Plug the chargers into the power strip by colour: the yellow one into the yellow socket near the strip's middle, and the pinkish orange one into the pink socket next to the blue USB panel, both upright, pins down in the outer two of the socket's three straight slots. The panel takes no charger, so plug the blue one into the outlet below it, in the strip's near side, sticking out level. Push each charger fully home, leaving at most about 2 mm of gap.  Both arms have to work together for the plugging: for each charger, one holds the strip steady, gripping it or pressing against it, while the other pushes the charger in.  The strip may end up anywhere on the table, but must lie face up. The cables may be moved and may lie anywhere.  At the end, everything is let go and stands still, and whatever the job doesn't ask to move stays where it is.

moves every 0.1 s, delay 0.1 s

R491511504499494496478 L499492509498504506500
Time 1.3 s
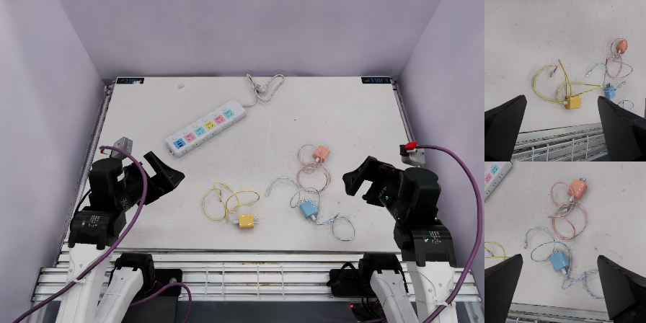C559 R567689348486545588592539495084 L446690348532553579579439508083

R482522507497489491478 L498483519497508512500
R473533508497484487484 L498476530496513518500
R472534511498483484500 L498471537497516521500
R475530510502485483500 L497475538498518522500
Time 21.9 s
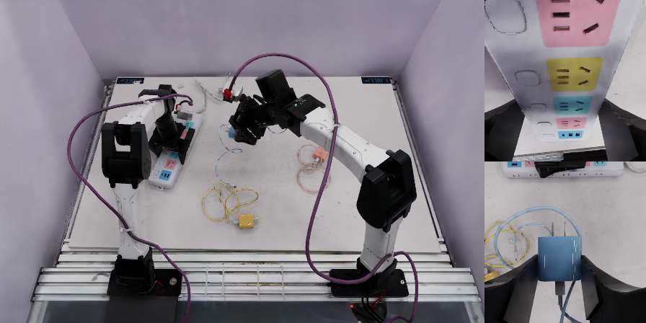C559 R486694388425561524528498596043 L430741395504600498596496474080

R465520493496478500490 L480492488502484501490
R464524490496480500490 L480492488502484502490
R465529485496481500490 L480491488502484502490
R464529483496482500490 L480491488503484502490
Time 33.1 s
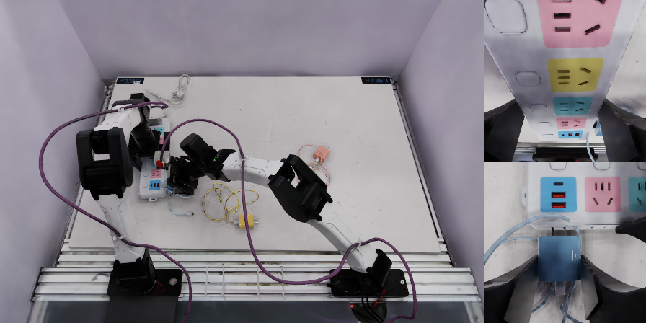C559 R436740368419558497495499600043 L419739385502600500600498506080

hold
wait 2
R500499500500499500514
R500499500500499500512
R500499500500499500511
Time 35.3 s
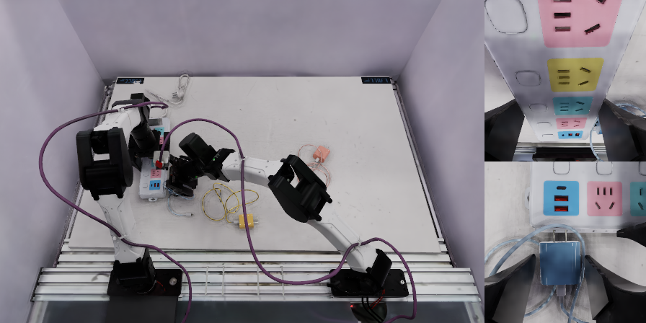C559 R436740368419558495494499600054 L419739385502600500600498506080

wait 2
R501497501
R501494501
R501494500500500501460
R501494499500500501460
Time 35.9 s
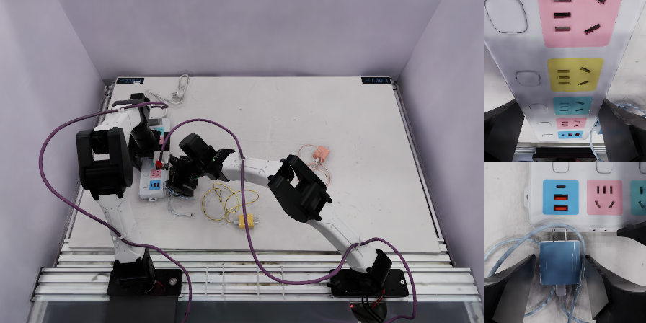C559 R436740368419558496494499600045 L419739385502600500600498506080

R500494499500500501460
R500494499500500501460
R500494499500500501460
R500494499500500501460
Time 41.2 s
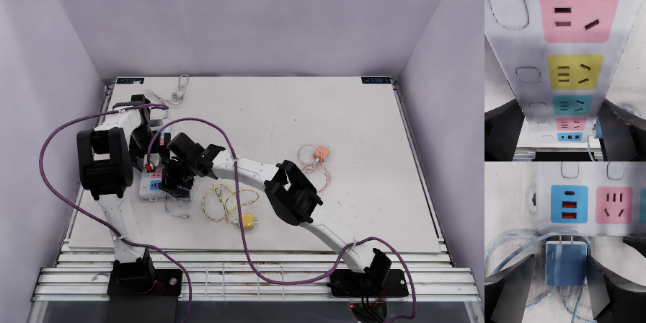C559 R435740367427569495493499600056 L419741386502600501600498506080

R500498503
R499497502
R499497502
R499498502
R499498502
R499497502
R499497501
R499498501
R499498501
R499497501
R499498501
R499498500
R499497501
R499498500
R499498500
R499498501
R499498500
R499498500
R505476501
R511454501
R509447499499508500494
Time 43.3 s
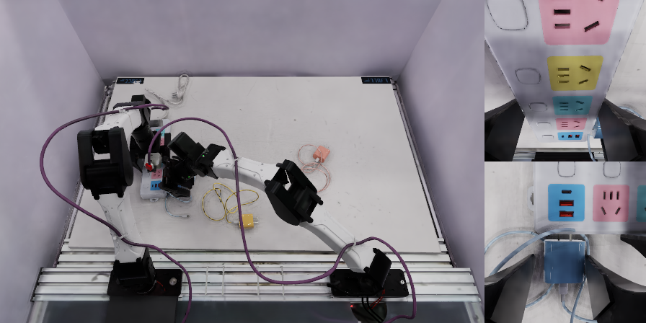C559 R436740367428569496494500600056 L419741386502600501600498506080

R505440496498515501494
R498448493499521502487
R496465489499524501491
R494483484499525500494
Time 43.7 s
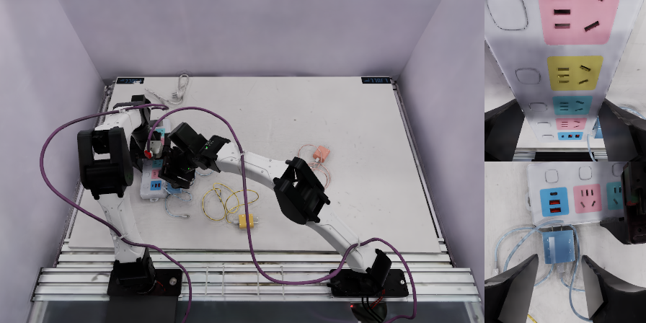C559 R438727369428569507510500599043 L419741386502600501600498506080

R490490483499526501500
R489489485500527502500
R489481491502528504500
R488473494503527506500
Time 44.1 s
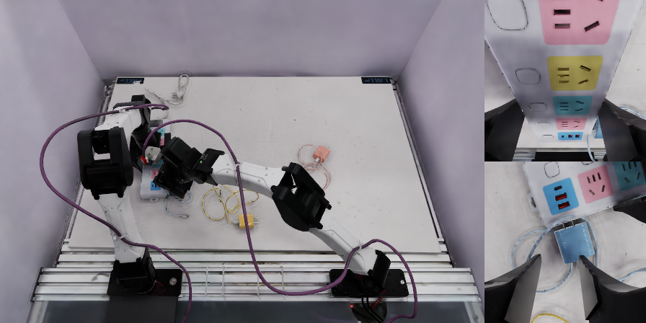C559 R437733363435573521532502595042 L419741386502600501600498506080

R489471495504526506500
R490472495503521506500
R491474494503521505500
R490474494503521505500
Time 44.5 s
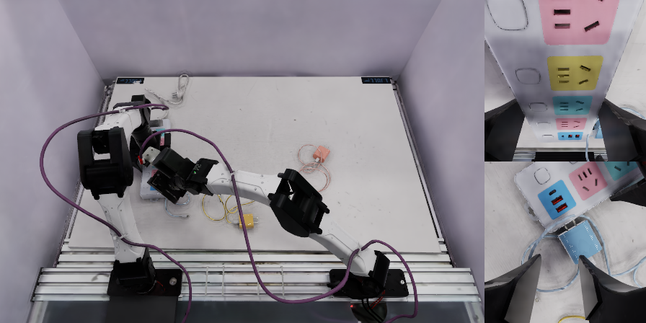C559 R436732362441573535551500586042 L419741386502600501600498506080

R490474494503519505500
R491477494503513504500
R496486495501508502500
R500493497501505500500
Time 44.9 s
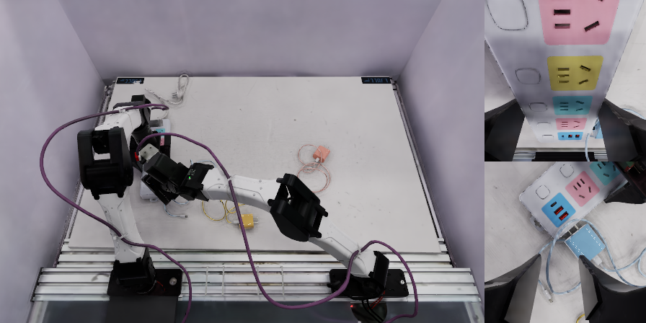C559 R433727361443569544562501578042 L419741386502600501600498506080

R500493498501503500500
R499492498
R499493497
R498492497
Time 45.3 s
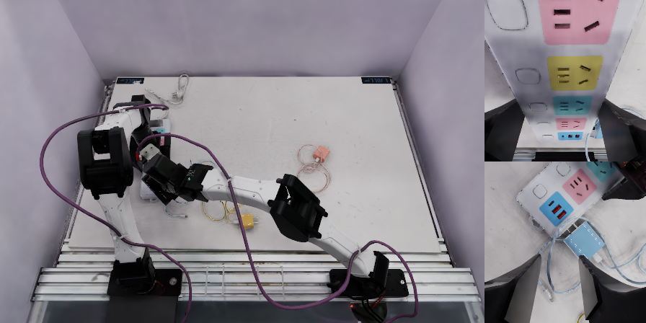C559 R434727361445570546564500577042 L419741386502600501600498506080

R497493497
R497493497
R498496498
hold
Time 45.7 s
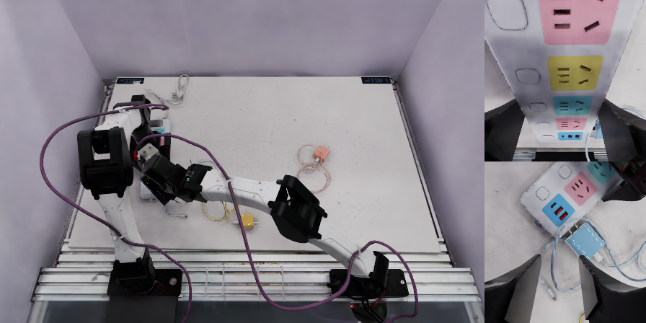C559 R433725360445569547564500577042 L419741386502600501600498506080

hold
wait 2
R495507500
R491516500
R491519500500500500492
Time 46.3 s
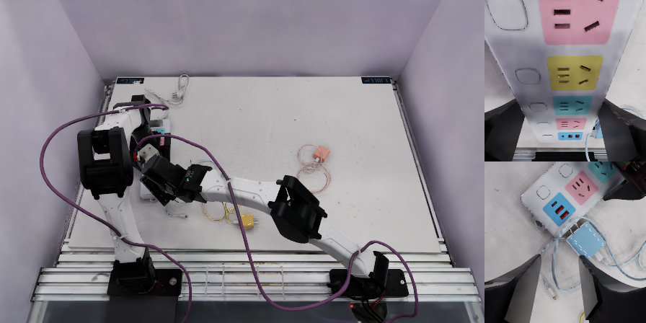C559 R432724360444569547564500577042 L419741386502600501600498506080

R492527499500500499492
R495530498499500498460
R496526499499500499465
R496521500499500500477
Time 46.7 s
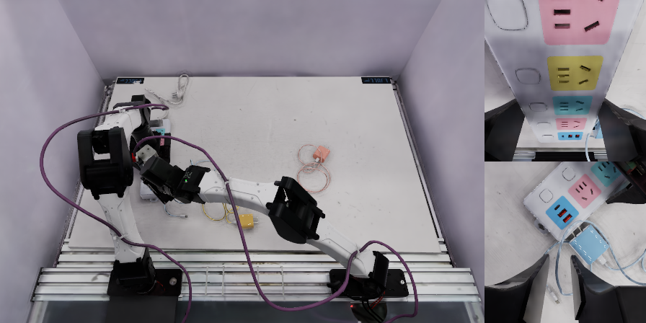C559 R431727360445569547564500577000 L419741386502600501600498506080

R496518501
R497518500
R498519500
R504510498
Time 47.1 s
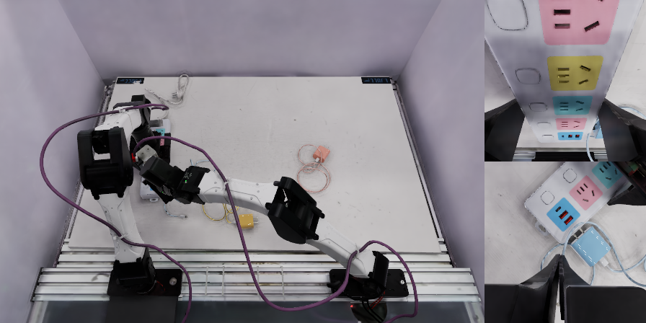C559 R430727360443568547565501576000 L419741386502600501600498506080

R511500497
R515484492
R515463489
R511445480
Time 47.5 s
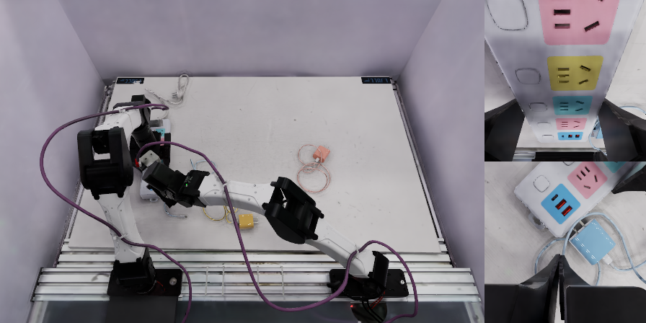C559 R433733359447571546565499576000 L419741386502600501600498506080

R508444481501500503500
R506455485502500503500
R506472491
R509485498
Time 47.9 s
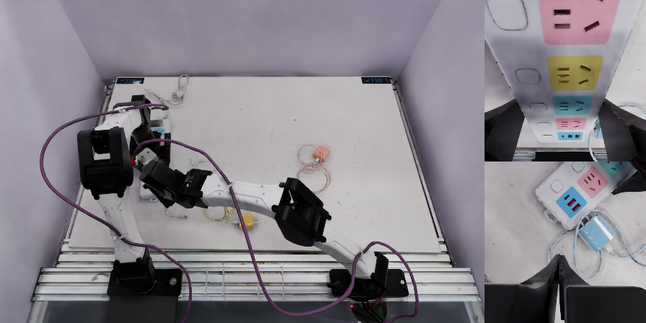C559 R433722354443568546564501577000 L419741386502600501600498506080

R510487501
R510487501
R509486500
R506485501
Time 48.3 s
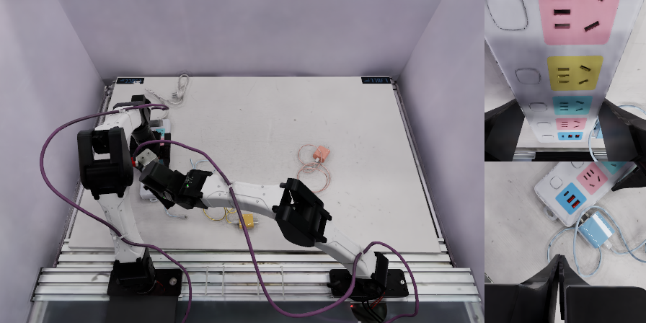C559 R434722354445570546564500577000 L419741386502600501600498506080

R502487501
R500493501
hold
R499504500
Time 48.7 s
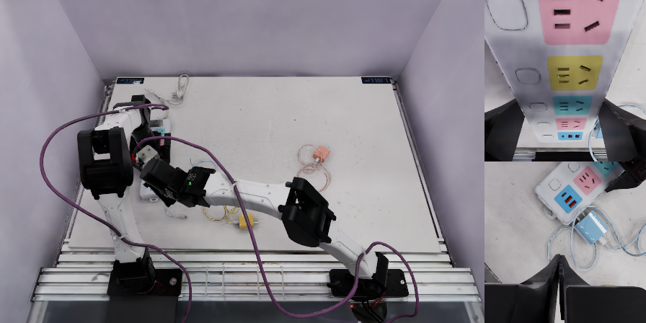C559 R435717354444568547564500576000 L419741386502600501600498506080

R499505500
R499504500
R499504500
R499504500
R499504500
R499504500
R499504501
R499504500
R499504500
R499504500
R499504500
R499503500
R499503500
R500508505498492499540
R501512509497484498540
R502515512497477499540
R504517515497473499540
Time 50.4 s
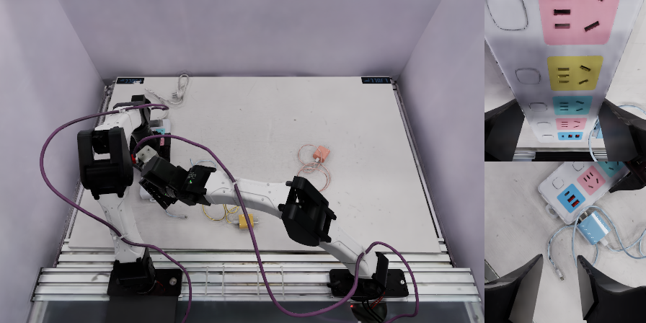C559 R435719355441570541558501581042 L419741386502600501600498506080

R504516514498470501540
R501511509499468503530
R499508505500467506506
R500507504501466508500
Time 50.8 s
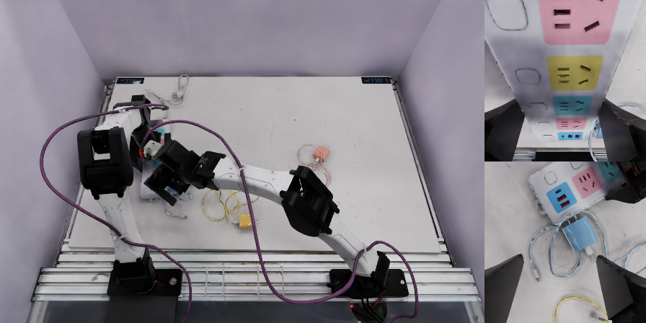C559 R439723361434571525539503592083 L419741386502600501600498506080

R501505504502466510500
R502501505503467511500
R500506506504469513500
R497513505505470514500
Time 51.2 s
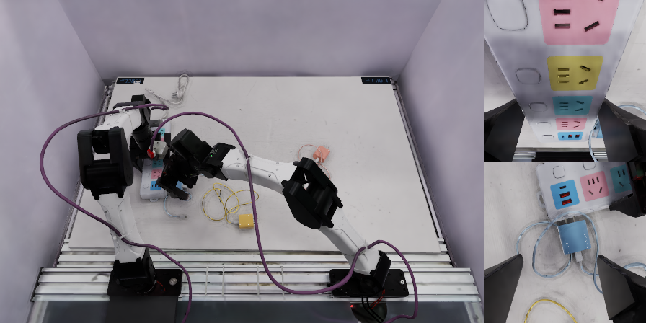C559 R441725365425566507514505599083 L419741386502600501600498506080

R494523501503477511500
R493528497502483507500
R492525495501489505500
R493518494501492504500
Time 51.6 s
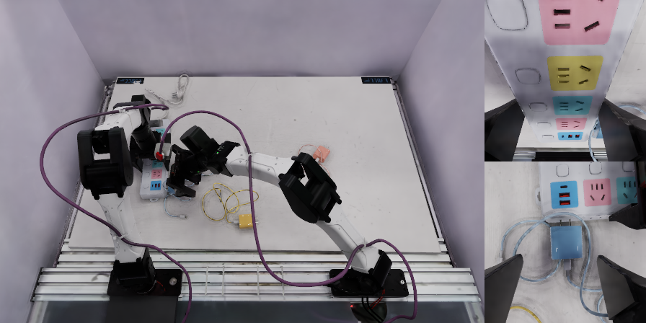C559 R440733367421562498499503600083 L419741386502600501600498506080

R494513495501494504500
R495511495500495504500
R496512494500495503500
R496514494499495502500
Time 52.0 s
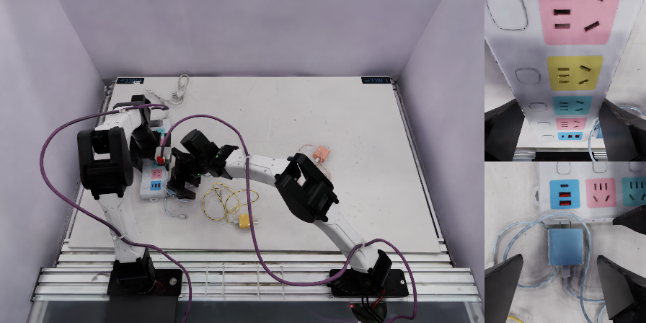C559 R439735367420560498498501600083 L419741386502600501600498506080

R497515494499495502500
R498515494499495501500
R498510494499495502500
R498506493499495502500
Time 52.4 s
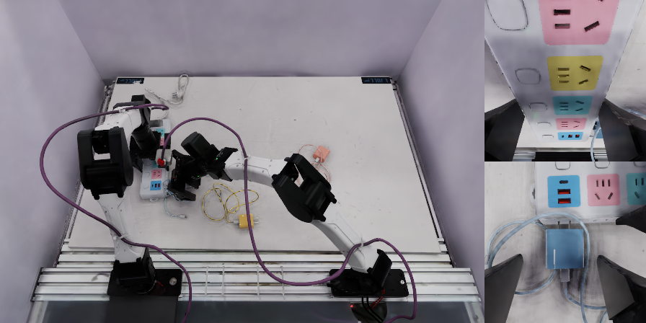C559 R439739367420560497498502600083 L419741386502600501600498506080

R498504493499495502500
R498504493499495502500
R499504493499495501500
R499504493499496501500
